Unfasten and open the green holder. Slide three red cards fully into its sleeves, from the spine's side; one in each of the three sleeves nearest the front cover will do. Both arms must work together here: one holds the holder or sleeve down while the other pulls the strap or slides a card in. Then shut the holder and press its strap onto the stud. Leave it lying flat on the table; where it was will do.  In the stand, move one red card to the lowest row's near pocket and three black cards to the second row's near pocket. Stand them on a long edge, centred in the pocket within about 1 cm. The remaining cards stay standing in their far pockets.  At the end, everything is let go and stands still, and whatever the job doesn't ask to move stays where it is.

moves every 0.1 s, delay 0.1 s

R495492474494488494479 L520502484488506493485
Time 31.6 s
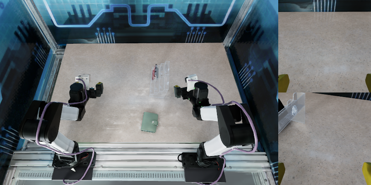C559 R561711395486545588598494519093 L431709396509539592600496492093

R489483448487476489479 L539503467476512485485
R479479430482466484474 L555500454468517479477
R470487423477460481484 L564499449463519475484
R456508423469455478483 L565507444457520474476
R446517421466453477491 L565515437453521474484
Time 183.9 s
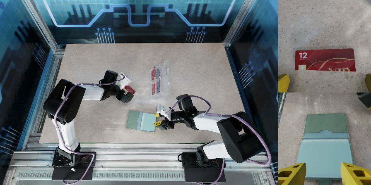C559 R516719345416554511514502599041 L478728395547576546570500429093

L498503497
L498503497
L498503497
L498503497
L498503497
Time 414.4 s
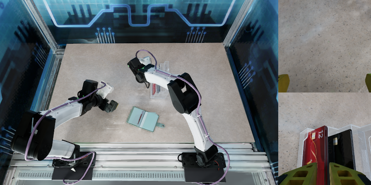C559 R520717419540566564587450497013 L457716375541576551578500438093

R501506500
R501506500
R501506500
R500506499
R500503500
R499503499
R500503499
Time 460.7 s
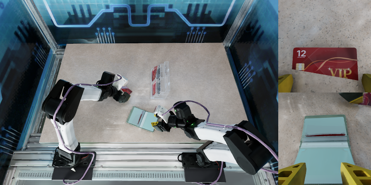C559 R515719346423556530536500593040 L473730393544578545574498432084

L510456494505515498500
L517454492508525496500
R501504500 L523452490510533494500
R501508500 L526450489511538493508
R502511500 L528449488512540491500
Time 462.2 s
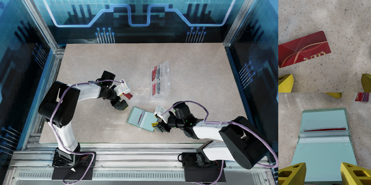C559 R515722346424558529537502593040 L475729379550585518548490413084

L502492510505500499495
L502492509504500498500
L503492508504500498500
L503492507503500498500
L503493506503500498500
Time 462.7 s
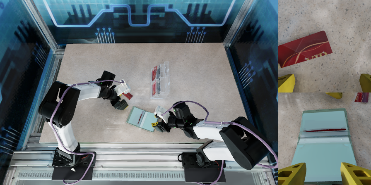C559 R515722346424558529537502593040 L475729379550585518548490413079

L503493506503500498500
L503486506503500498504
L503479506503500498500
L502473505503500499508
L502468504503500498506
L502464504504500498508
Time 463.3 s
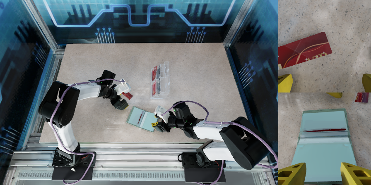C559 R515721346424558529537502593040 L475727379549585517548490413087

L502461504504500498505
L502467504504500498500
L501474503504500498500
L501481501503500498500
L501483502503500498500
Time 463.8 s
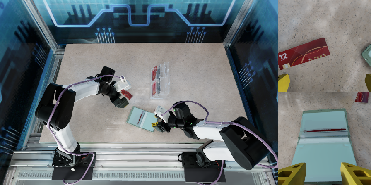C559 R515721346424558529537502593040 L475722379549585518548490413093

L501482503504500498500
L502482504505500498500
L502483505505500498500
L502488504503500498500
L501495503
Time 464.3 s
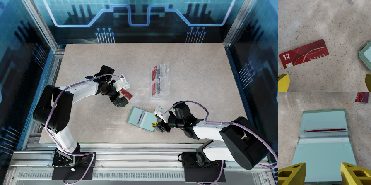C559 R515721346424558529537502593040 L475718380550584520548492413093

hold
hold
hold
L499505504502494499500
L497509508505487497500
L497509507505487498500
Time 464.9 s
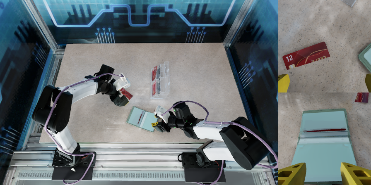C559 R515721346424558529537502593040 L476717381551583522549492413093

L495512508506485498500
L497509513508484498500
L496509514509483498500
L497506511507487499500
L498504511508488499500
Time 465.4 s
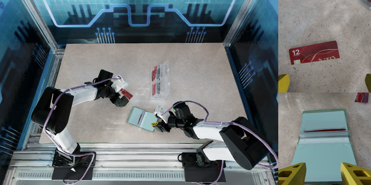C559 R515721346424558529537502593040 L474721382549581533563494422093

L498504511508487498500
L497507510508486498500
L497507510508486498500
L498504510507489499500
L498503508506492500500
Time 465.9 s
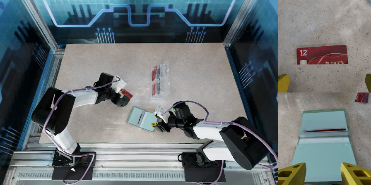C559 R515721346424558529537502593040 L473723385546578542572496430093

L498503505505495500500
L498505502503496501500
L498506500502497501500
L498506500502497501500
L498505500502498501500
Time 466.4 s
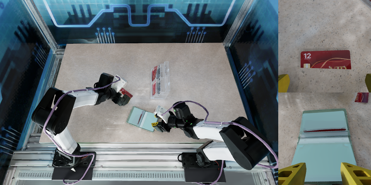C559 R515721346424558529537502593040 L473722386545576546574497433093

L498503501
L500502502
L500501501
L500502499
L500503498
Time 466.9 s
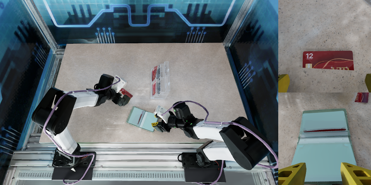C559 R515721346424558529537502593040 L473723387544575549575499434093

L500503498
L500503498
L500503499
L499503499
L500502499
L500502499
L500502499
L499502499
L500502499
L500502499
L499502499
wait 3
L500505499
L500508498
L501511498
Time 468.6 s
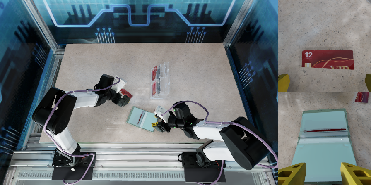C559 R515721346424558529537502593040 L473724386543576548575499434093

L502506499
L504503502
L504502503503500498500
L504504503503499498500
L504505502
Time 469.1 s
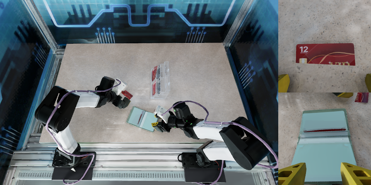C559 R515721346424558529537502593040 L473728385543577547575498434093

L504501503503499499500
L503497505503499499500
L502497504
L501497504
L502497504
L501497504
L501497503
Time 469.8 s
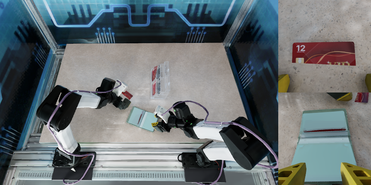C559 R515721346424558529537502593040 L473729385543577547575499434093

L501498503
L501499501
hold
hold
hold
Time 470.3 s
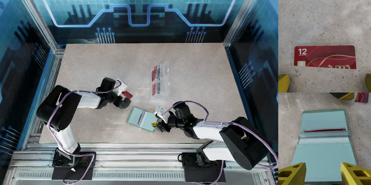C559 R515721346424558529537502593040 L474729386543576549576499434093

hold
L499503500
L499506500
L499507500
L499508500
L499506499
L498506498
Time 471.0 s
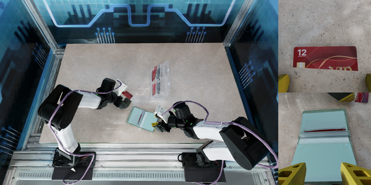C559 R515721346424558529537502593040 L474730386544575550576500435093

L498506496
L498506496
L498506496
L498506496
L498506496
L497506496
L497506496
L498506496
L498506496
L498505496498501501495
L497505496498501501495
L498505496498501501495
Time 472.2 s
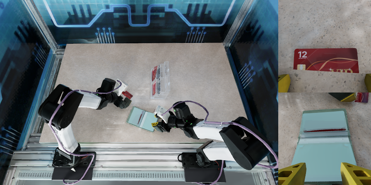C559 R515721346424558529537502593040 L474730387544574550576500435090

L498505495498500501495
L498505495498500501495
L497505496498500501495
L497505496497500501495
L497505495497500502495
